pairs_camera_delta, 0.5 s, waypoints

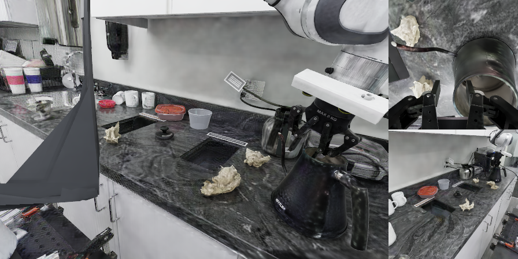R 250 55 445, -23 81 53, 57 55 -60, 44. Camera 335, 7 -93 -36

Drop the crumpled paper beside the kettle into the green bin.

position x=+1 y=+3 z=+4 rotation rx=-0.1 ry=+0.3 rz=-0.6 grip=+1
